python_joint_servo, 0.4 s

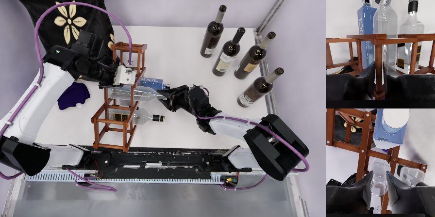R joints 38 86 25 39 -9 110, 274 -12 137, 61 70 -36, -53 2 -85, 28. L joints -20 85 82 -66 31 74, 281 138 219, 11 -59 -80, -97 11 -21, 12. Camera -32 -23 830, 33 0 -94, 1 -100 0
right.servo_j([0.658, 1.498, 0.441, 0.678, -0.165, 1.920])
right.gripper.move(0.028)
left.servo_j([-0.351, 1.480, 1.430, -1.148, 0.545, 1.290])
left.gripper.move(0.012)

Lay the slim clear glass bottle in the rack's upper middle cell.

right.servo_j([0.686, 1.530, 0.464, 0.808, -0.113, 1.954])
right.gripper.move(0.000)
left.gripper.move(0.000)
